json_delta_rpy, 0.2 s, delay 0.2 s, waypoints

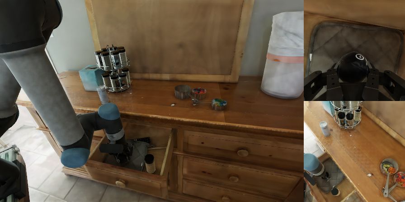R 416 -60 -203, 0 1 -100, -71 70 1, 45. Camera 284 -554 405, 48 70 -53, 78 -61 -9

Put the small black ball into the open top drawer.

{"arm": {"position": {"x": 1.3, "y": -0.7, "z": -0.3}, "rotation": {"roll": -0.1, "pitch": -0.2, "yaw": 0.0}, "grip": 0.16}}
